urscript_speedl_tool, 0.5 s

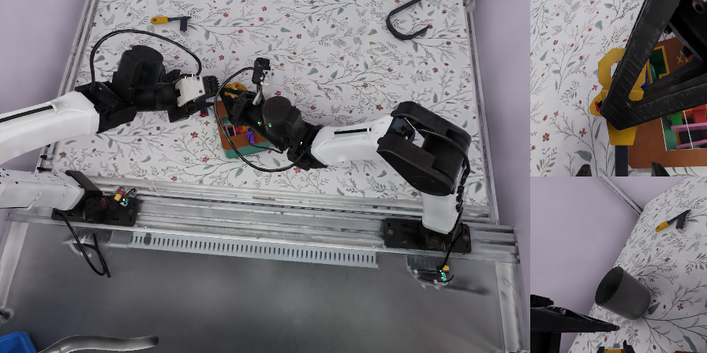R -86 698 427, -72 13 68, 52 75 41, 11. L -132 715 426, 70 60 38, 19 36 -91, 36. Camera 854, 0 95 31, 100 -1 0

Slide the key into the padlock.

speedl(in_tool([0.045, -0.011, -0.028, -0.08, -0.27, -0.48]), a=5) # right
rq_move(255) # right
speedl(in_tool([-0.008, 0.023, -0.070, -0.07, 0.04, 0.01]), a=5) # left
rq_move(154) # left
